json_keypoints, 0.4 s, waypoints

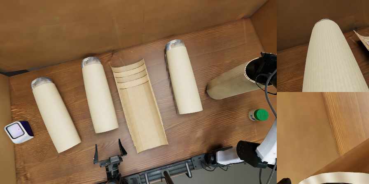R 403 -440 402, 64 -29 -71, -65 29 -70, 44. L 241 242 186, 100 -6 -5, -7 -96 -27, 103. Camera 313 70 1034, 15 -4 -99, -28 -96 0
{"right": {"points": [326.4, -404.2, 487.4, 423.6, -449.0, 424.3, 382.0, -430.1, 379.4]}, "left": {"points": [121.6, 249.5, 192.4, 236.7, 183.1, 170.0, 245.7, 301.1, 202.7]}}

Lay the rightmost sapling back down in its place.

{"right": {"points": [297.8, -391.0, 523.6, 404.3, -438.6, 478.6, 365.3, -421.0, 422.7]}, "left": {"points": [121.6, 249.5, 192.5, 236.7, 183.0, 170.1, 245.7, 301.1, 202.8]}}
